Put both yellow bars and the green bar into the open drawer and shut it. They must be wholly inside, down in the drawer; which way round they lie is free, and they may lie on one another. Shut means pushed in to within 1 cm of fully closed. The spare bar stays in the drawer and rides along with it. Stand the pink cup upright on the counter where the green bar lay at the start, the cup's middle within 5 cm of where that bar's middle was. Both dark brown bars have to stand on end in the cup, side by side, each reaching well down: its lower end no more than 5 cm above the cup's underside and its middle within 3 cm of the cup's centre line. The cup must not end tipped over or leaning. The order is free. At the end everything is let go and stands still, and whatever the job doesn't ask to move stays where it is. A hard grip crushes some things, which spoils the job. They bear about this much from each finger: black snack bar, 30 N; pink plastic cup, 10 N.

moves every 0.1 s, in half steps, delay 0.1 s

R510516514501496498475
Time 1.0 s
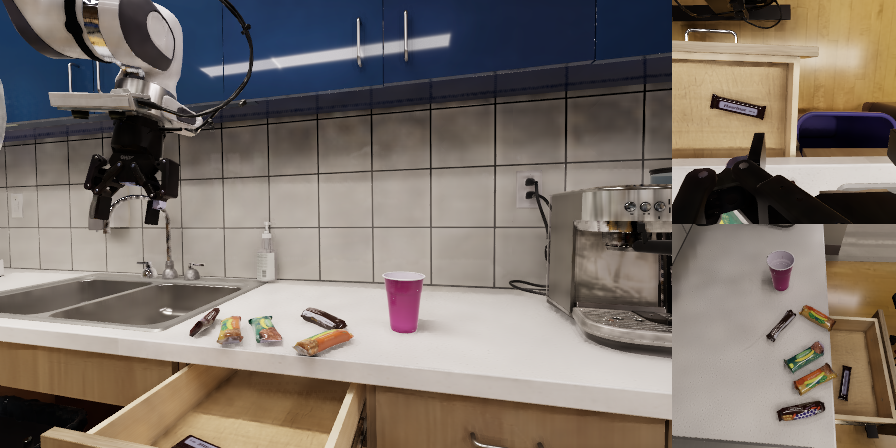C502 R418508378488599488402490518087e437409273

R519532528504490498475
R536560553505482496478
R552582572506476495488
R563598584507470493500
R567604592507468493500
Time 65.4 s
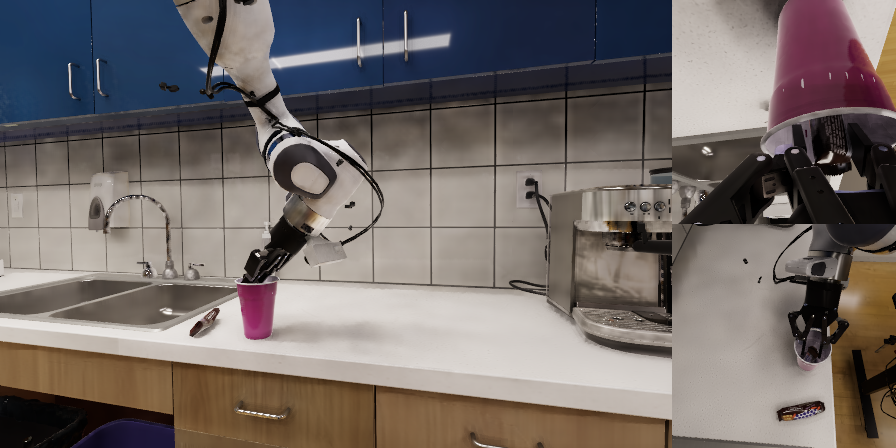C502 R456540423437574523463496407036e453424319

R502502501503502495500
R502502501503502495500
hold
hold
R499498494
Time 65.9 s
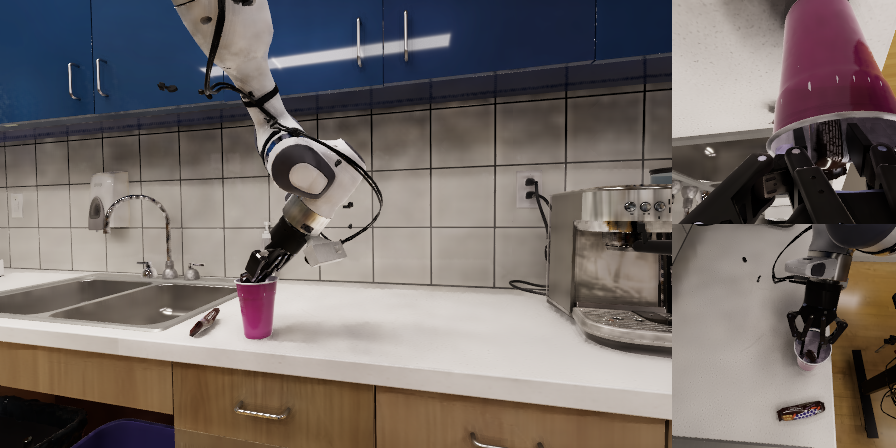C502 R456541424438575524462498407035e453424319

R499496494
R499494494
R500494497
R500496497
hold
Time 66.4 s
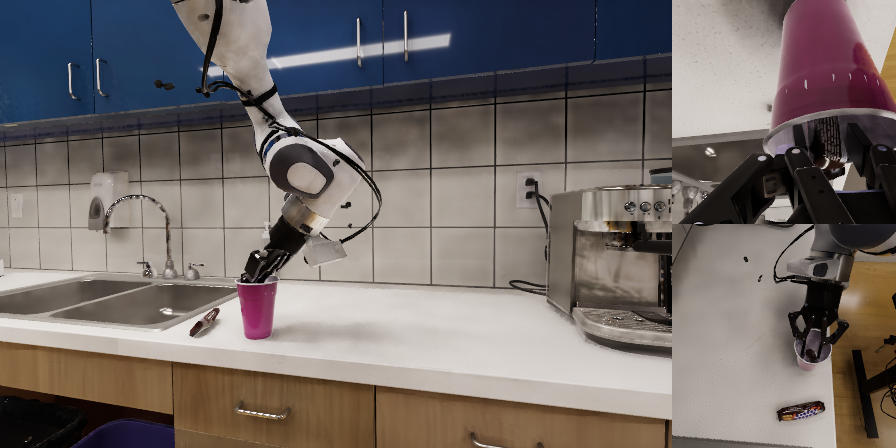C502 R456540424439575524462499408035e452424318

hold
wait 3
R508476499
R518452496
R511436508492510494500
R504430518481520489500
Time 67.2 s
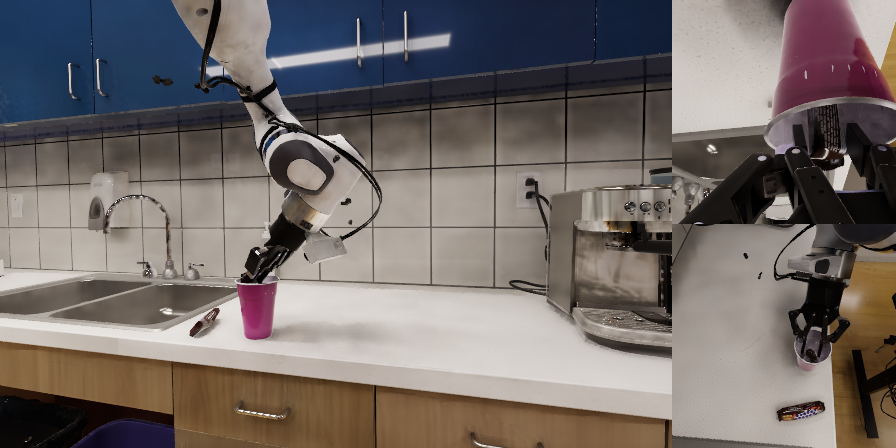C502 R457537424439575526461500408035e451422316

R487442528470528484500
R477460540466534478500
R469484544463536476500
R470500542463538476500
R472516539461540475535
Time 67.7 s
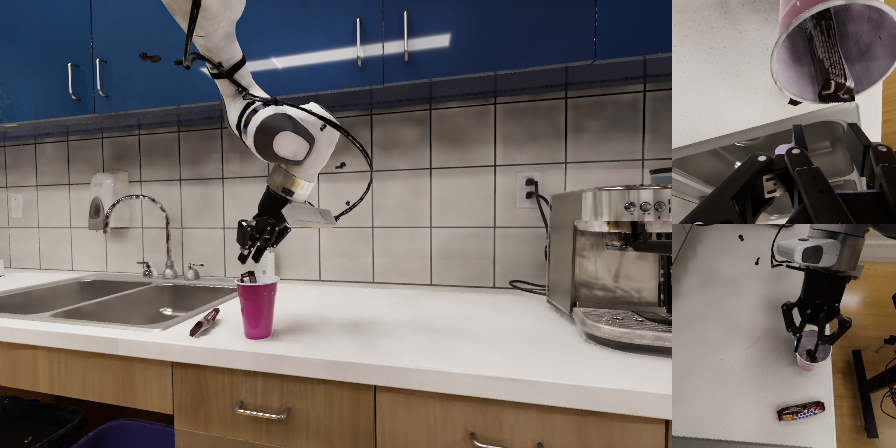C502 R451528430452585523444490418035e447420313

R478526538461542475535
R481538538463542473532
R479546539463542473523
R479554539463542473514
R478556538464542472505
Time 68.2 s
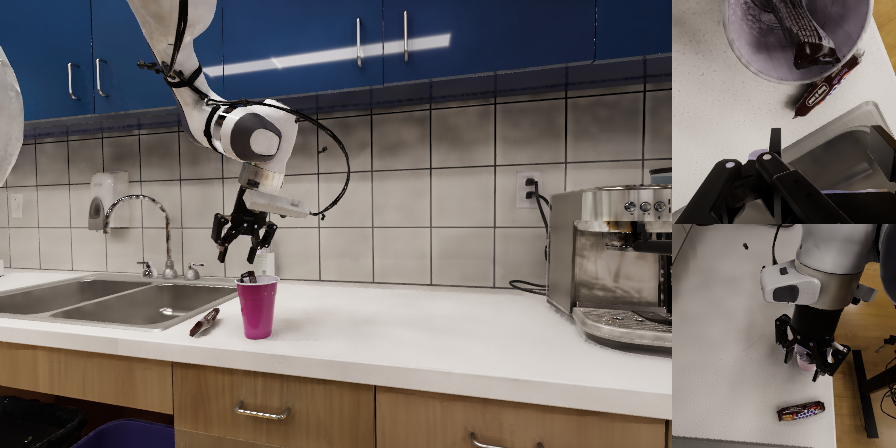C502 R443532433468594514425483436071e441423318

R479560537464542472500
R477560533462542471500
R478558531461542472500
R478558531460542469500
R480558532460542469500
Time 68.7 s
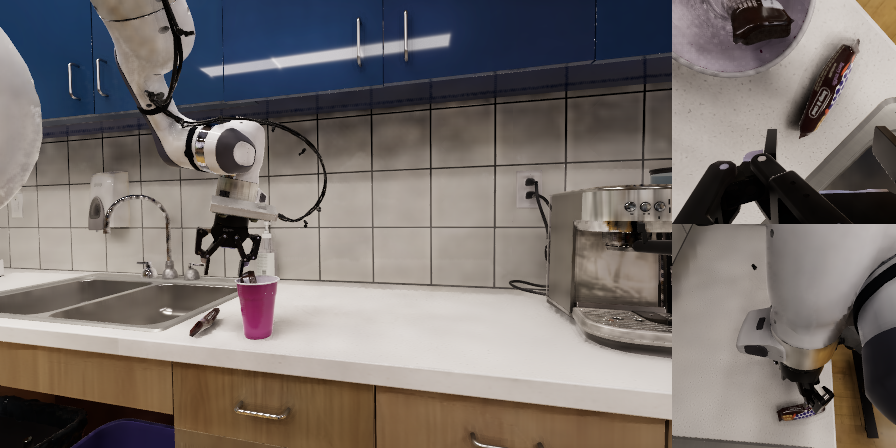C502 R434540437482598500410483460070e434430327

R481558533462542468500
R481556533462540468500
R484556533463538466500
R490550532468534470500
R495546531472530470500
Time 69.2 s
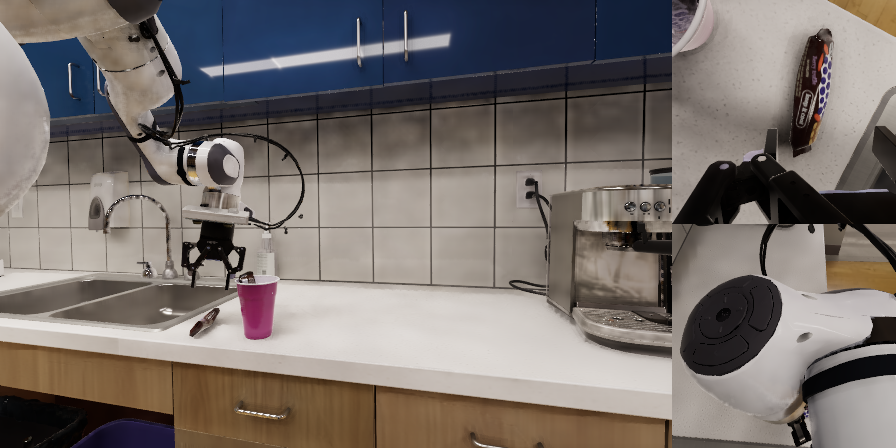C502 R426548439491598482402488484070e427443338

R503536527477524474500
R509528521482518477500
R513520516487512481500
R517512510490510483500
R520508507493508485500
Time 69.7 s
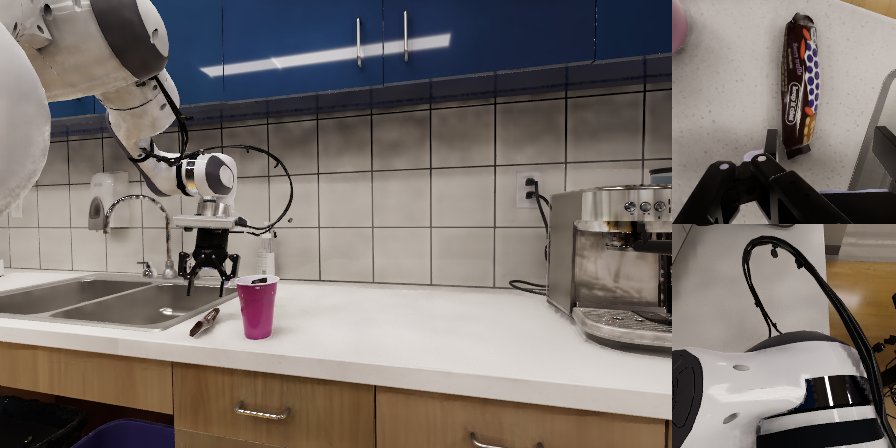C502 R423553442495597475400494494070e425454345

R522506503492506487500
R522506501494504488500
R522506501494504488500
R518506503495504489500
R509504504497502493500
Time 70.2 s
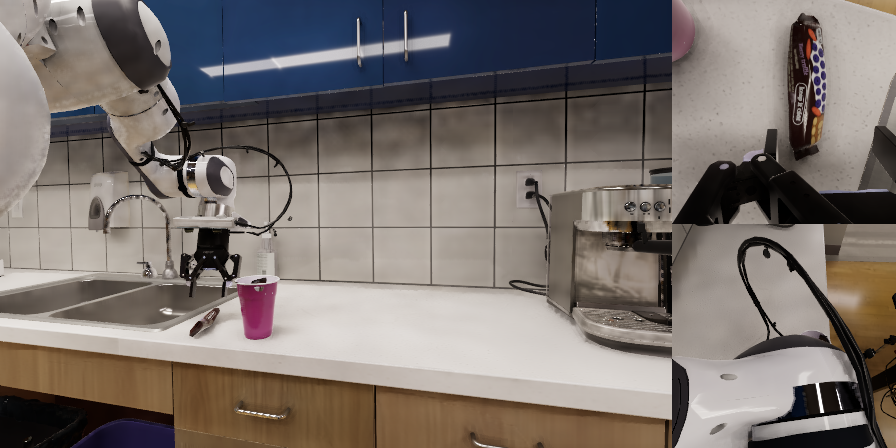C502 R425553442499596472400498496070e425456346

R504500505
R500498503
R499496502
R500496500
hold
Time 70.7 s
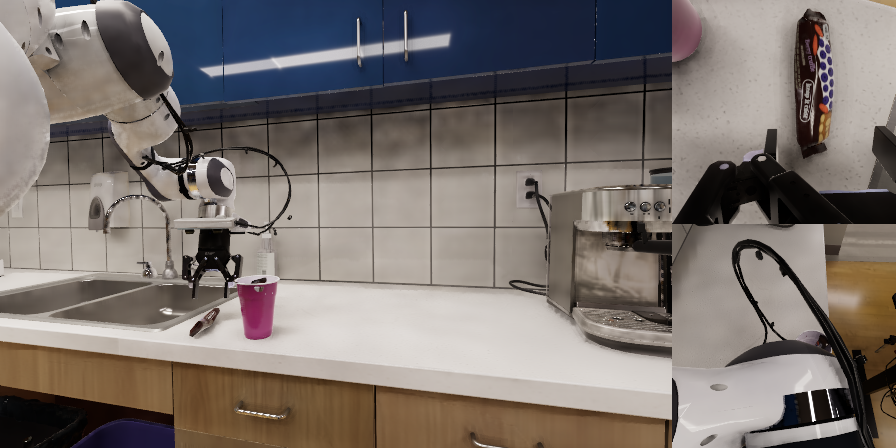C502 R426553443501596472400500496070e425458347

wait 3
R498500496
hold
hold
R502518497500500500486
R507536497500502500486
R506552499502502501489
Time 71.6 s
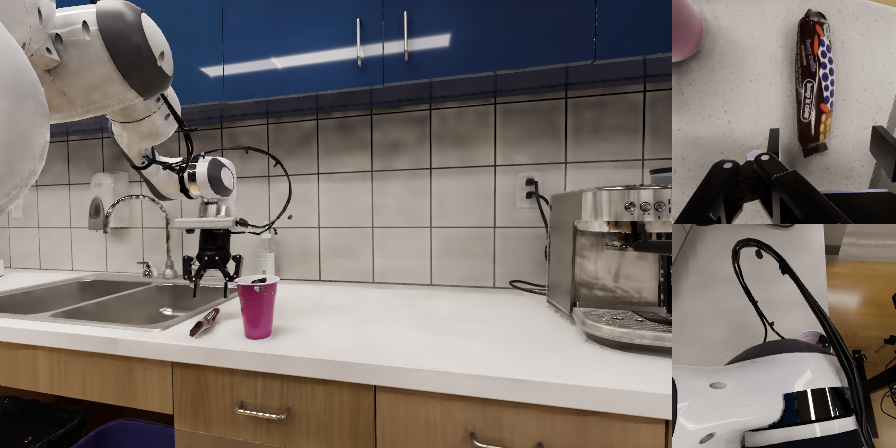C502 R426554443501596471400500496057e425459347

R505566503
R500560507
R497550508
R493532510
R491518509
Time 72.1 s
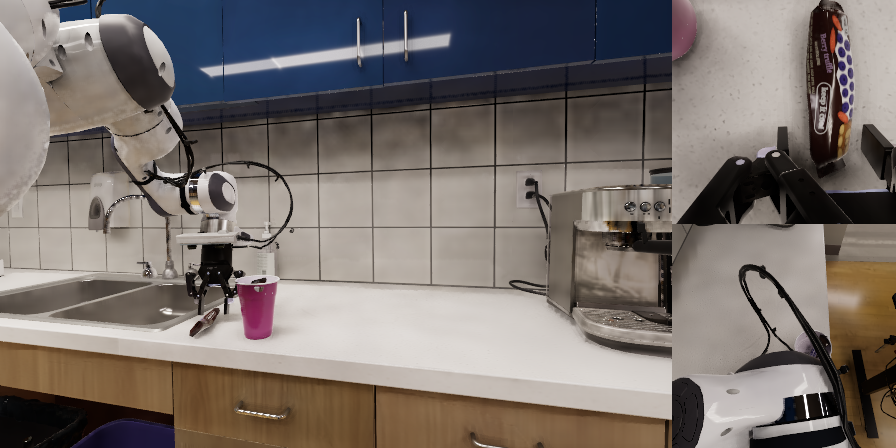C502 R428563442502596470400501497056e425462348

R490508510504500505500
R490506510504500505500
R490506510504500505500
R490506510504500505500
R491504509
R495504507
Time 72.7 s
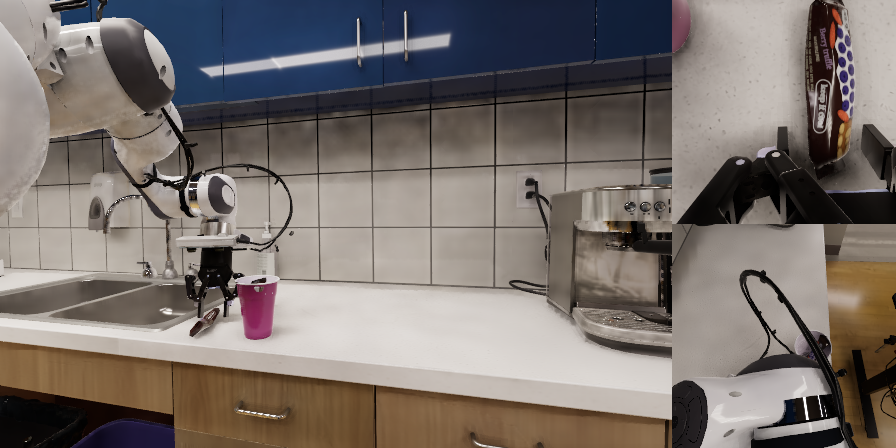C502 R427564443501596471400500497056e425462348

R498504503
hold
hold
hold
hold
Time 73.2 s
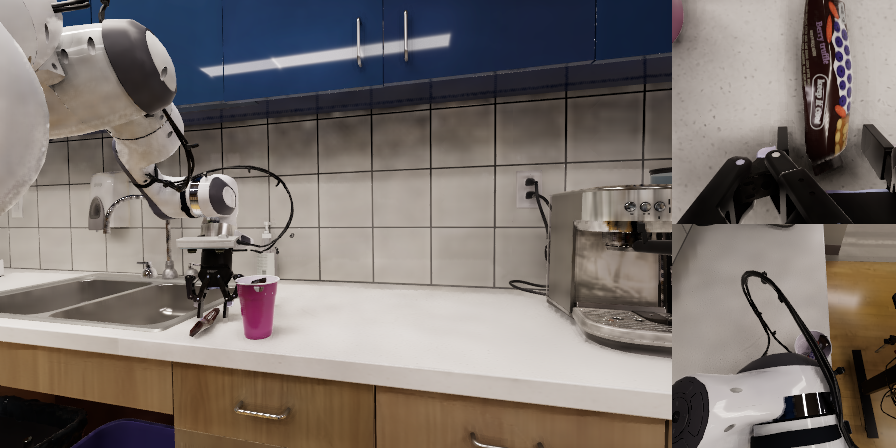C502 R427565443500596472400499497056e425462349

hold
hold
R500500500500500500460
R500500500500500500460
R500500500500500500460
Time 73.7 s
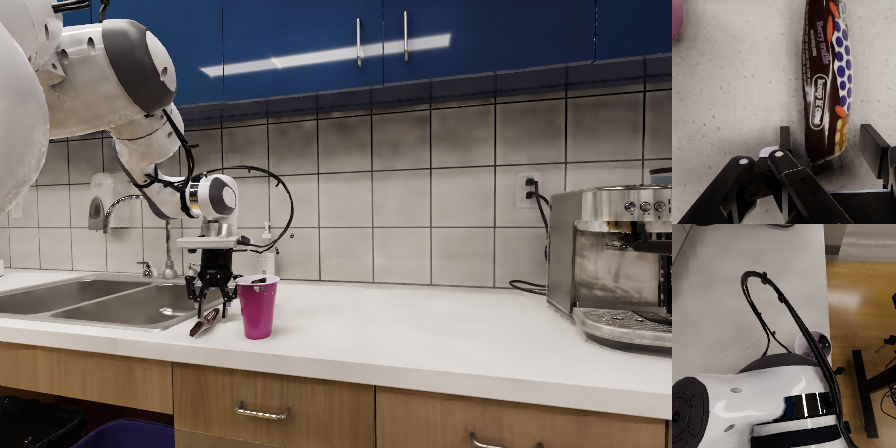C502 R427565443500596472400499497043e425462349

R500500500500500500460
R500500500500500500467
R501502498500500500475
R501476498500500500475
R501452498500500500475
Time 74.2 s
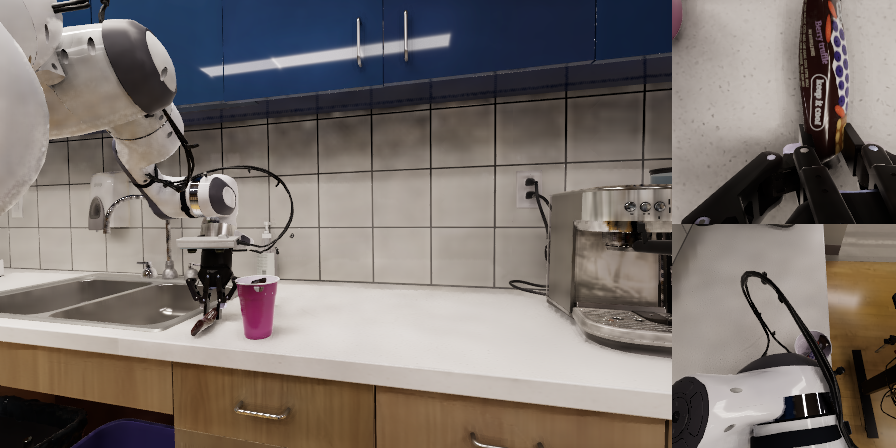C502 R427565443500596472400499497025e425461348

R506418502508496503490
R510388503516492509490
R518384503527486514490
R520394497533484519490
R521410488538482522490
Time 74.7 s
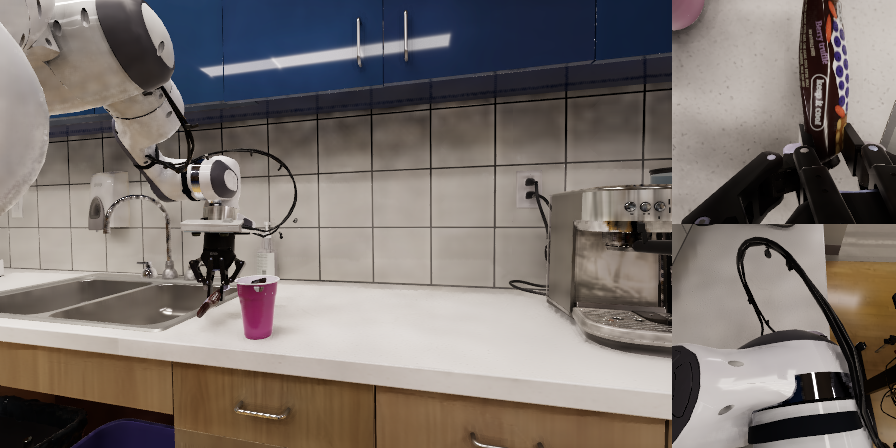C502 R428551449496599485401495490025e427453344

R519424480539480525490
R517428476539480525490
R515428476539478525490
R511428478540478526490
R509426480540478526490
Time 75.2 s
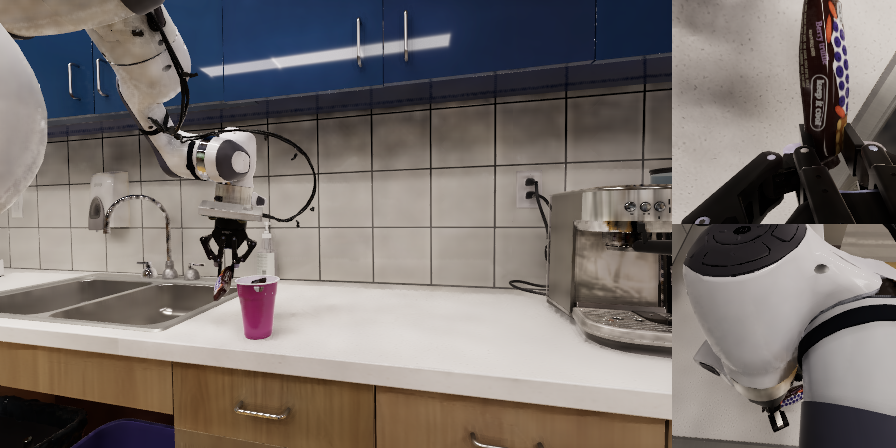C502 R433539452482598510404485475025e432437334

R511426481540478526490
R512424484541478525490
R512424486543478523490
R513424489543476523490
R514426488543476523490
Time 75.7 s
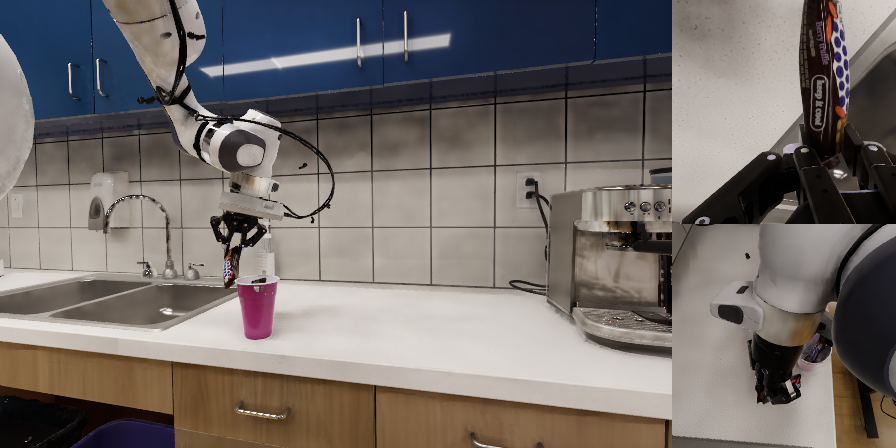C502 R436527454464588531412479458025e439428325

R514426488544476521490
R518430481544478521490
R520432475544478521490
R525434461544478521490
R528436451544476521490
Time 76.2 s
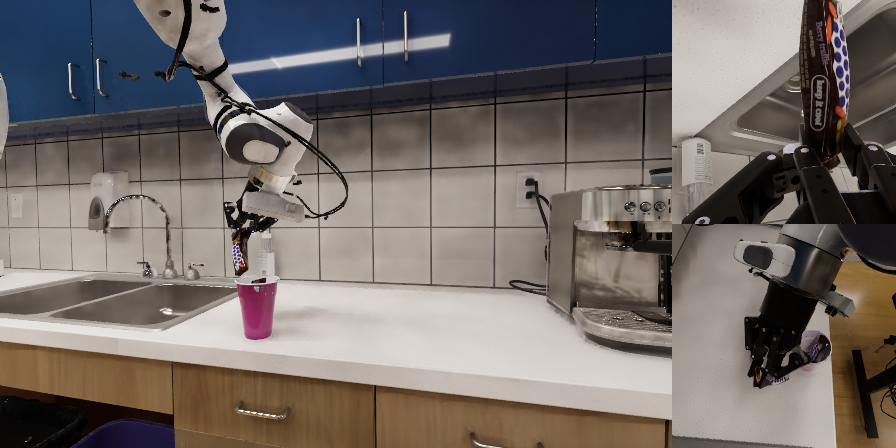C502 R442516454447570548421481441025e446423319

R533438433544476524490
R537440421544476524490
R540446406543476523490
R543452398544476521490
R538458399538480519490
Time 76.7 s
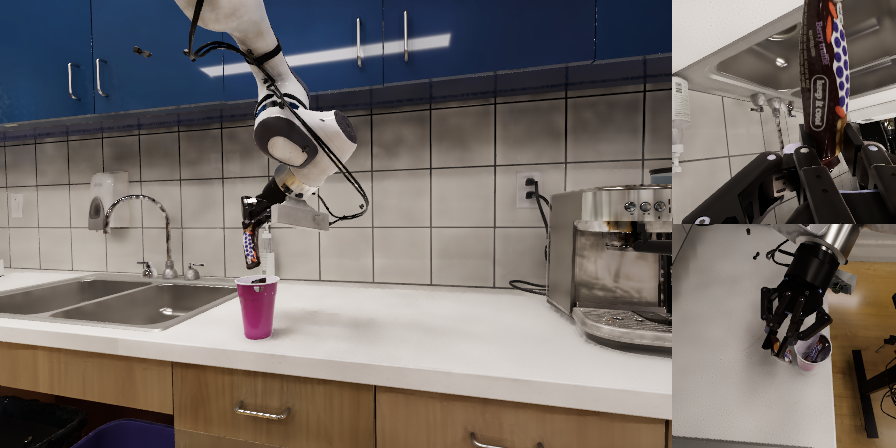C502 R451509443432547555433488427025e452420312

R535464402533484516490
R522468420525488513490
R511470437520490509490
R497474459513492506490
R490476473508494506490
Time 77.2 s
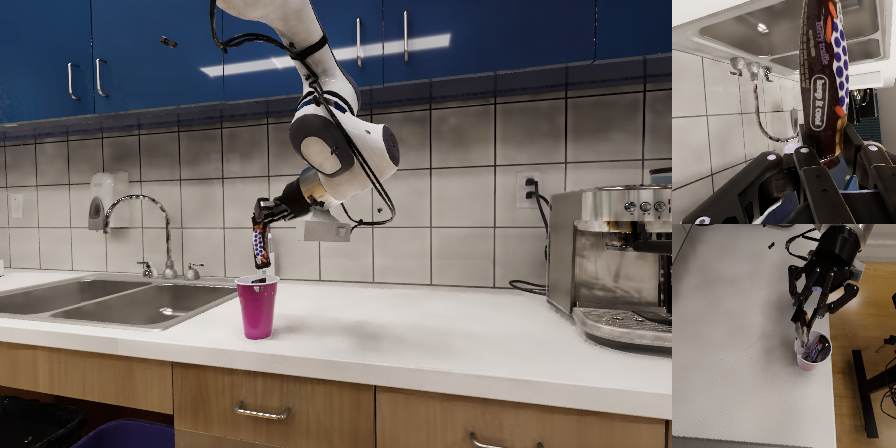C502 R459507431425534556439495421025e456418308

R487478484505496503490
R488480486
R489480487
R489480487
R491482489
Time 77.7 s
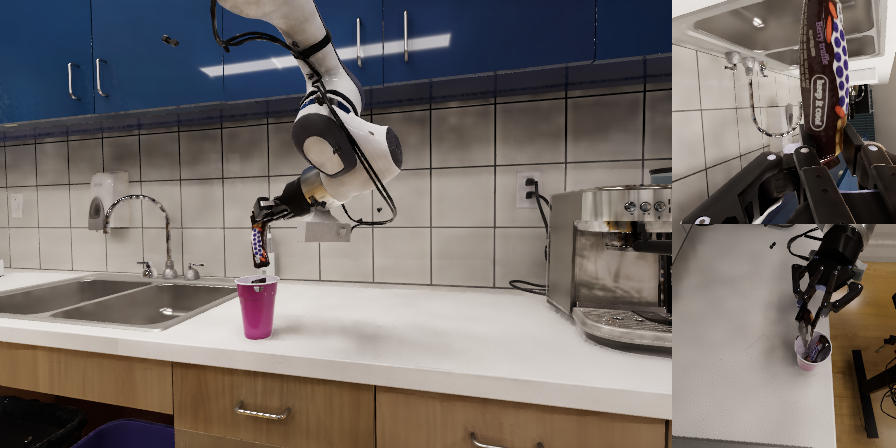C502 R458506430424532556440495420025e456418307

R494488491
R497494493
hold
hold
R499504504
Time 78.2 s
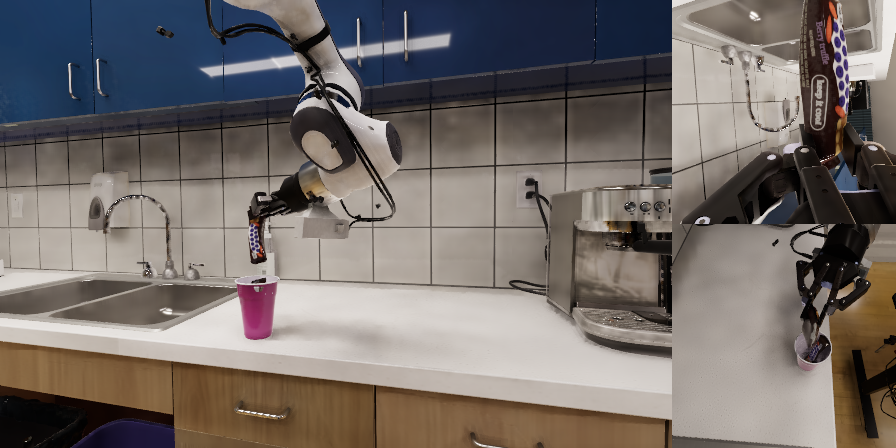C502 R457504428423531556440496420025e455417305

R499504504
R499502504
R502504504
R502504504
R502502504
R502502504
R502502504
R505520503500508500490
R507538505500518500490
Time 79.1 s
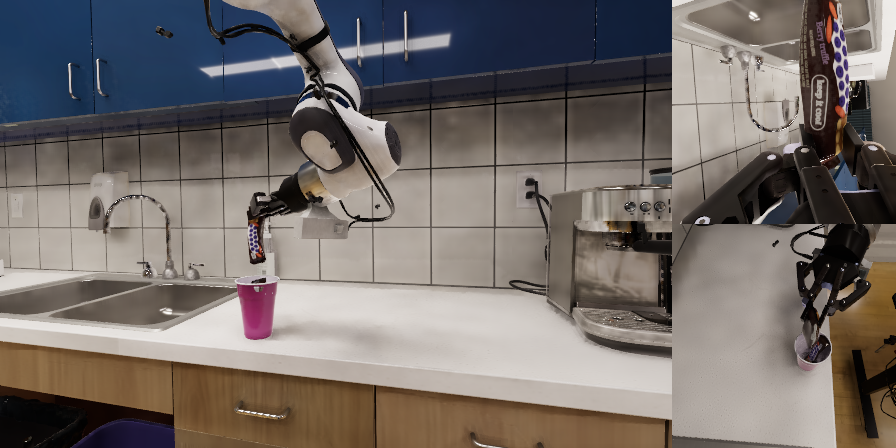C502 R457504429423531556440496420025e455417305

R510560503500528500490
R508576499498532499490
R506580495498534499490
R507580493498536499490
R506580492498534496490
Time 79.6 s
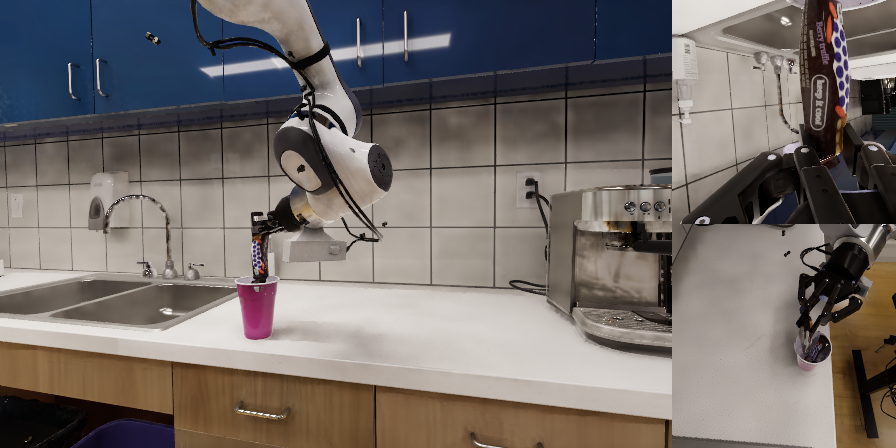C502 R459515430436529571425495434025e454417306

R506582492498532496490
R502574494498522496490
R501568496497512498490
R500556497497506498490
R500548500
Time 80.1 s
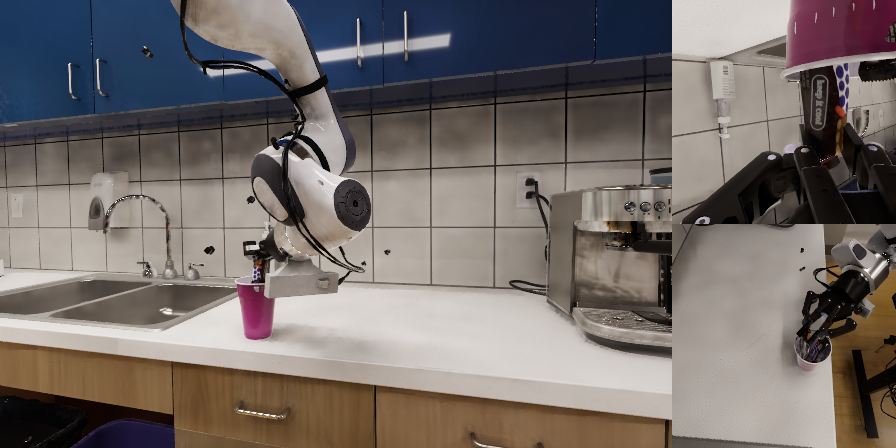C502 R460528429446530579417495445025e454419309

R499530502500502497514
R498516503500500497510
R498506503501500498510
R497502505
R497502505
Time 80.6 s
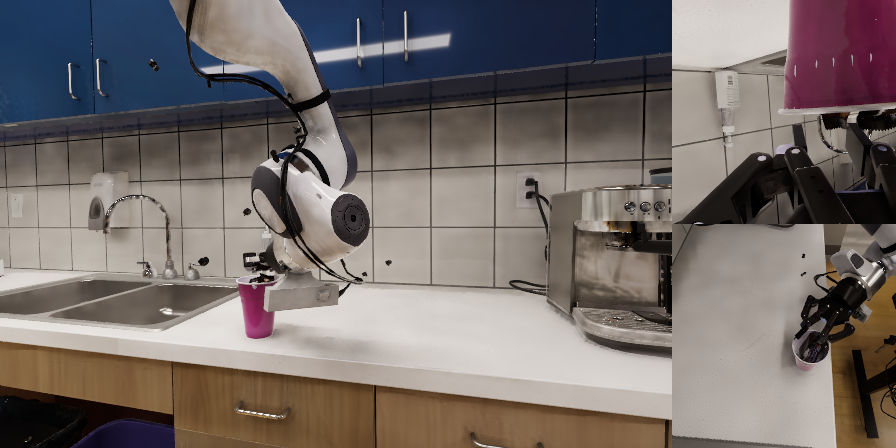C502 R461532428447531579416496446035e454420311

R495502504
R496502502
hold
R503502502
R504502501
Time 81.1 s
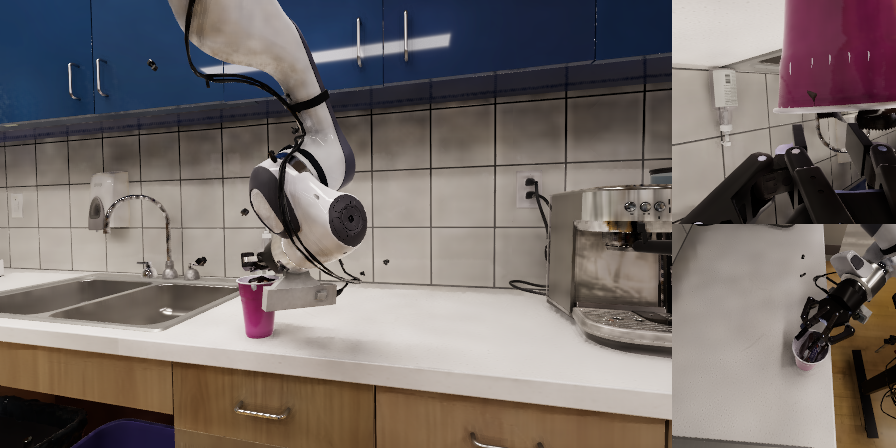C502 R459532429447530579416496445035e454420311

R506502502
R504502501
hold
hold
hold
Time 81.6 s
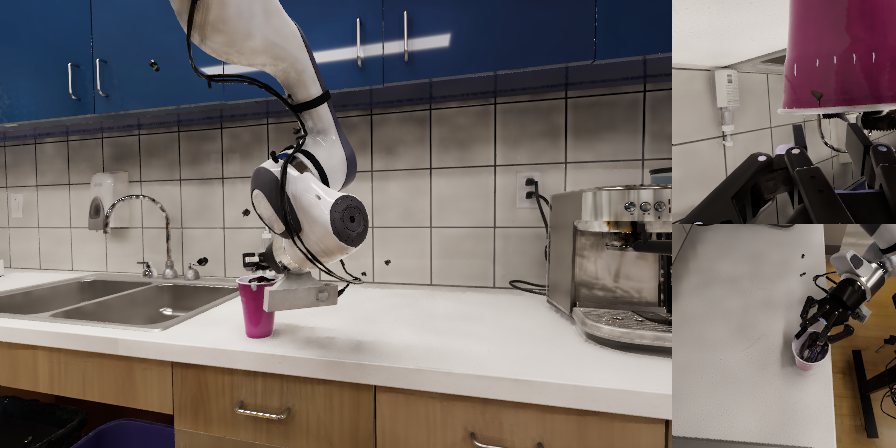C502 R460532429447531579416496446035e455420311

hold
R511484481497500500540
R524470463497500500540
R543450433499498502540
R555434402499498502540
R552428389499498504531
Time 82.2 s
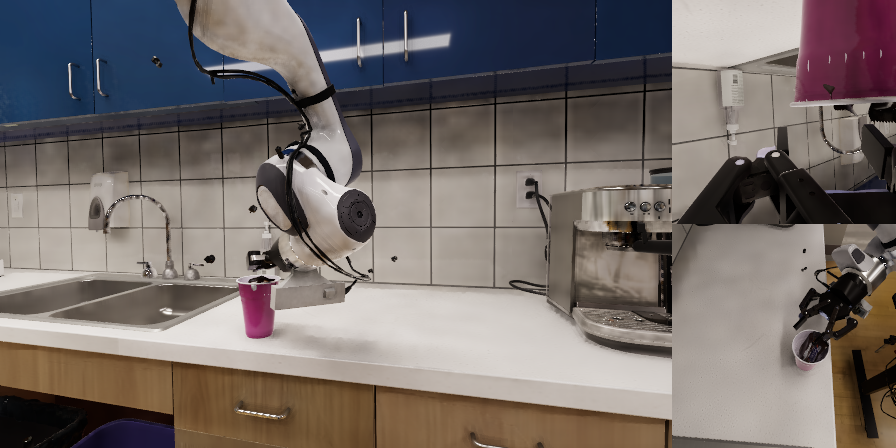C502 R467530425449532579416498446065e455418308

R542428390498498506521
R520440406499498509513
R505452425499496509500
R489466446499496509500
R482478463497494508500
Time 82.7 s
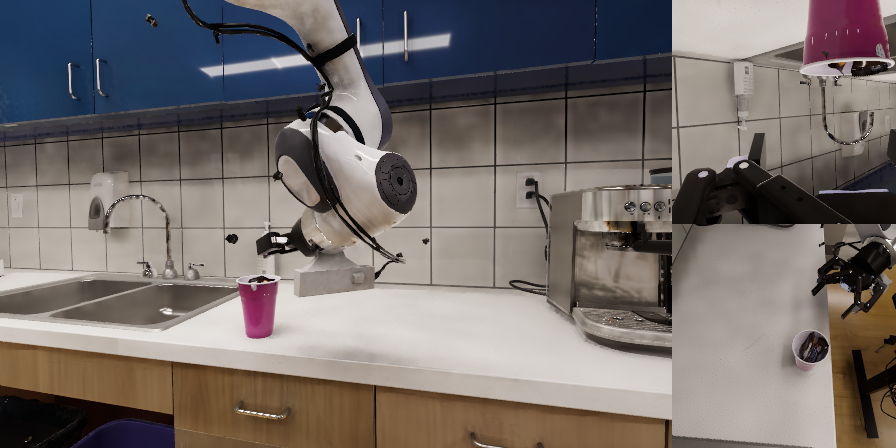C502 R476522412450532581415500447087e455414297

R480484473497494508500
R480486476497494508500
R482486477497496508500
R482486477497496508500
R487486481497496508500
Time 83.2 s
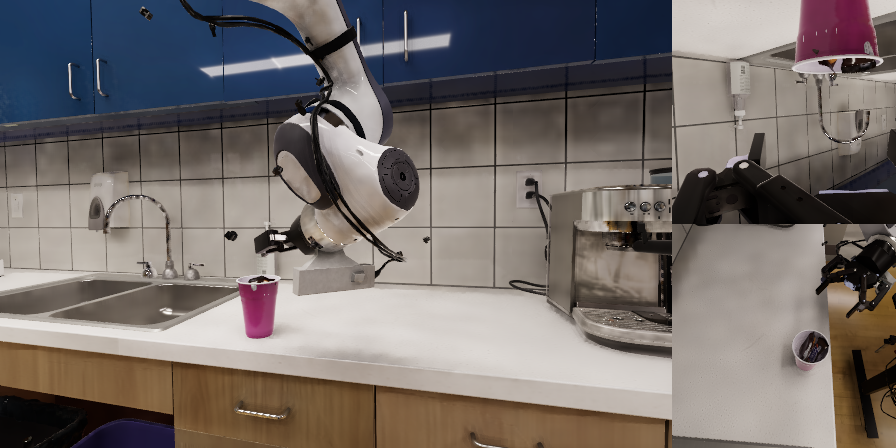C502 R474521411448532580416498446087e454413295

R490488486
R495492494
R497498498
R498502503
R499504504
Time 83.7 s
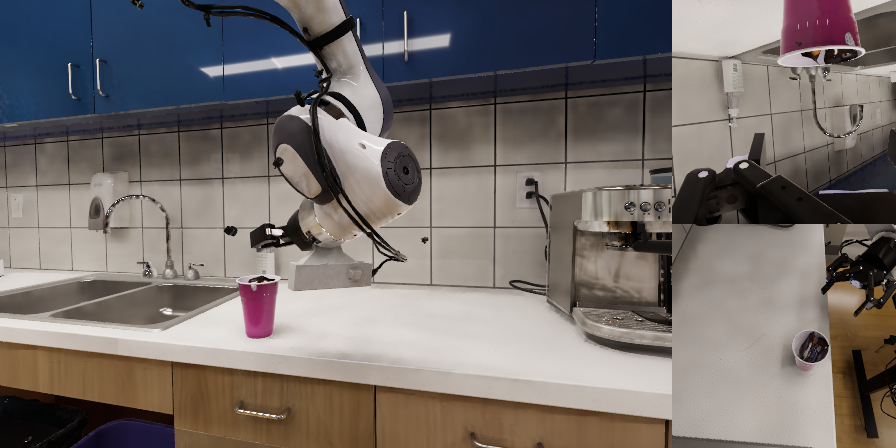C502 R473519408447531579416495445087e454413293

R502504504
R502504504
R505504503
R503504502
R503504502
R502504504
R502504504
R502504504
R502504504
R502502504
R502502504
hold
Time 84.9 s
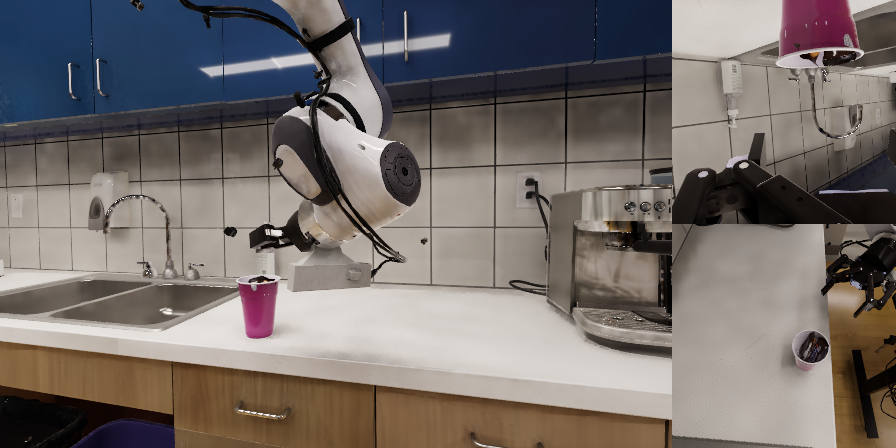C502 R473520409447531579416495445087e454413293

hold
hold
hold
hold
hold
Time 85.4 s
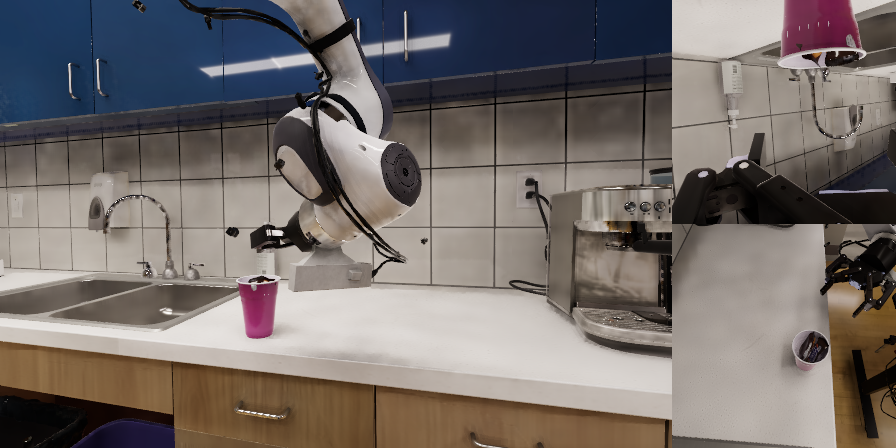C502 R473520409447531579417495445087e454413294

done
